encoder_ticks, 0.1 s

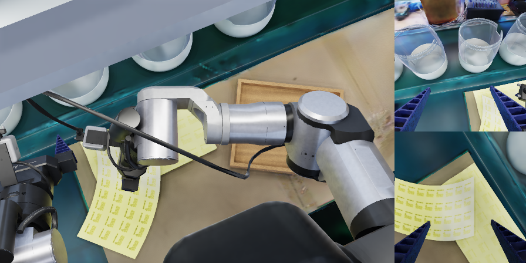R joints -62 -21 56 -86 -53 77 -80, 378 64 80, 15 34 -93, 86 -51 -5, 103. L joints -8 9 7 -137 14 83 92, 439 217 213, 80 -12 -59, -15 -99 1, 103. Camera 134 8 1120, 22 -10 -97, -40 -92 0
1344,1810,2681,1064,1447,2921,1136,103,1958,2147,2126,487,2211,2997,3093,103

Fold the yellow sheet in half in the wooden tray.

1292,1799,2737,1124,1412,2916,1141,103,1958,2147,2126,487,2211,2997,3093,103
